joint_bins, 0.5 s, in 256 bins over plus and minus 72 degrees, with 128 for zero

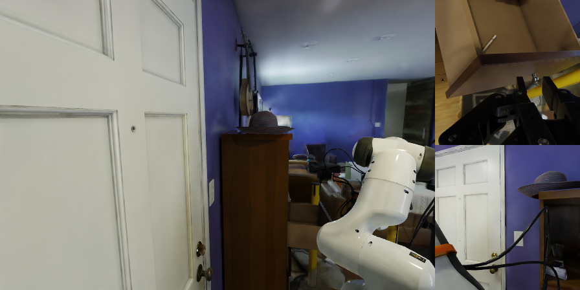R joints -117 32 19 -110 75 139 10, 694 17 -484, 47 67 -58, 83 -10 55, 25. Camera -623 96 101, 87 47 -13, 47 -88 -3

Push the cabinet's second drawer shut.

133 140 135 132 133 132 103 88
